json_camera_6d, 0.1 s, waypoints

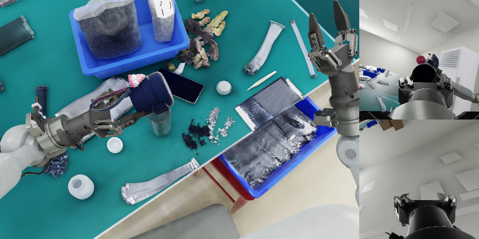R 271 -206 648, -36 -89 -26, -72 45 -53, 89. L -84 -43 752, 91 -39 -11, 23 74 -63, 73. Camera 1064, 0 -38 -92
{"right": {"position": [0.271, -0.206, 0.648], "rotation": [-0.589, 0.003, 0.808, -0.722, 0.448, -0.528], "gripper": 0.089}, "left": {"position": [-0.084, -0.043, 0.752], "rotation": [-0.331, -0.554, -0.764, 0.235, 0.736, -0.635], "gripper": 0.073}}

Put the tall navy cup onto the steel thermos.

{"right": {"position": [0.234, -0.207, 0.644], "rotation": [-0.511, 0.023, 0.859, -0.691, 0.584, -0.426], "gripper": 0.089}, "left": {"position": [-0.079, -0.051, 0.746], "rotation": [-0.382, -0.546, -0.746, 0.244, 0.719, -0.651], "gripper": 0.032}}
